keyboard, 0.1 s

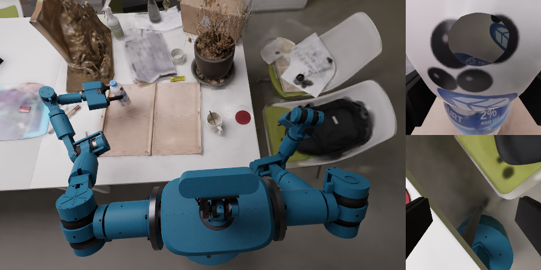R 411 1044 447, -3 96 28, 80 19 -56, 72. L -444 992 631, 86 35 38, 40 0 -92, 59. Camera 1169, -1 93 37, 100 1 0

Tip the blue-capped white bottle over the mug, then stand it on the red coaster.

L> f1 s1 x23
